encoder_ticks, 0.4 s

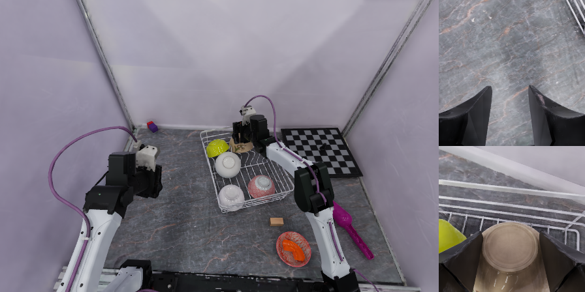R joints 25 142 119 -1 -2 2, 620 -11 120, 81 42 -41, 44 -90 -6, 65. L joints 1 55 60 -49 9 8, 258 285 234, 71 -16 -68, -21 -98 1, 41. Camera -120 47 885, 65 3 -76, 5 -100 0
2327,3665,3403,2035,2025,2068,65,2054,2668,2731,1489,2152,2143,41

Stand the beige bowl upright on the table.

2325,3662,3407,2070,2022,2067,42,2054,2668,2731,1489,2152,2143,40
